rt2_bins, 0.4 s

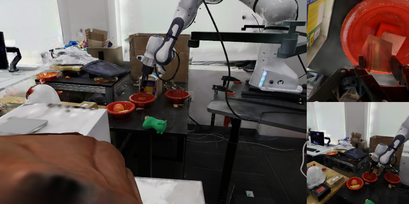R 690 27 109, 27 6 -96, -54 84 -10, 45. Camera 5 1104 558, 45 -80 -39, -87 -49 0

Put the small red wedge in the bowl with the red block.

0 128 127 128 128 128 128 242
